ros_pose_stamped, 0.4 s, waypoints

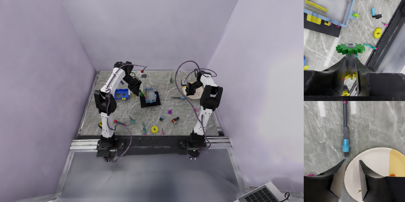R 422 -324 67, 9 54 -83, 99 -8 6, 30. L 332 107 197, -14 -58 -80, -78 -44 45, 20. Camera -196 22 937, 53 -3 -85, -2 -100 2
right_pose: {position: {x: 0.4221, y: -0.3235, z: 0.0674}, orientation: {x: -0.700, y: -0.654, z: -0.230, w: 0.175}}
right_gripper: {position: 0.0304}
left_pose: {position: {x: 0.3325, y: 0.1075, z: 0.1966}, orientation: {x: 0.844, y: -0.433, z: 0.075, w: 0.307}}
left_gripper: {position: 0.0197}

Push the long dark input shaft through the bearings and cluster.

right_pose: {position: {x: 0.4092, y: -0.3153, z: 0.0656}, orientation: {x: -0.702, y: -0.638, z: -0.230, w: 0.217}}
right_gripper: {position: 0.0296}
left_pose: {position: {x: 0.3371, y: 0.1049, z: 0.1953}, orientation: {x: 0.751, y: -0.595, z: 0.111, w: 0.263}}
left_gripper: {position: 0.0000}
